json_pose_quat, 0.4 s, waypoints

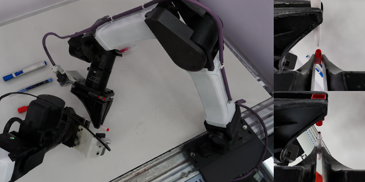R 188 -22 78, -49 62 -62, 36 -50 -79, 9. L 244 33 76, 41 -54 -74, -45 59 -68, 12. Camera -110 6 718, 45 -23 -86, -46 -89 0
{"right": {"position": [0.188, -0.022, 0.078], "rotation": [0.411, -0.854, -0.282, 0.149], "gripper": 0.009}, "left": {"position": [0.244, 0.033, 0.076], "rotation": [0.114, -0.297, 0.883, -0.345], "gripper": 0.012}}

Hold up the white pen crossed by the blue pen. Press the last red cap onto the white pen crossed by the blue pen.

{"right": {"rotation": [0.411, -0.854, -0.283, 0.149], "gripper": 0.000}, "left": {"position": [0.233, 0.024, 0.076], "rotation": [0.109, -0.285, 0.887, -0.347], "gripper": 0.000}}
